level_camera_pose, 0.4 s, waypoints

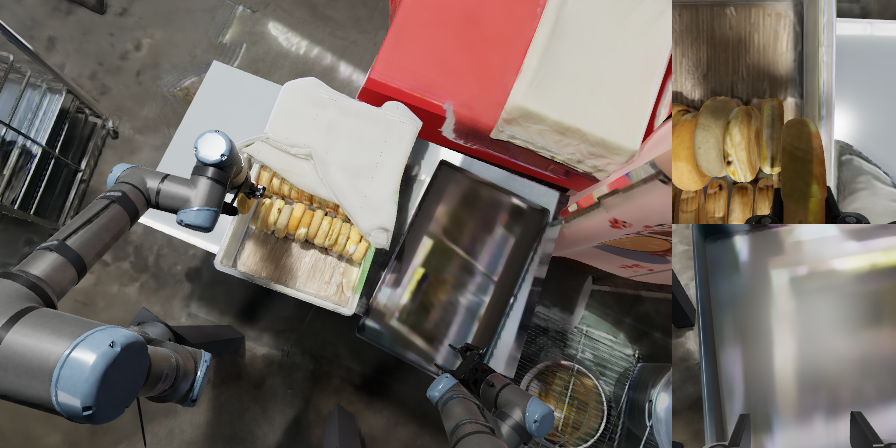R 302 1298 -88, -46 81 37, 64 1 77, 63. L -235 1125 330, 0 100 0, -94 0 33, 25. Camera 1346, 0 98 22, 100 0 0
R575824228454581537564501577063 L441781333500600500406500533025

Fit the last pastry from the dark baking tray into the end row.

R576824228454581537564501577062 L442794332494600502406494533025
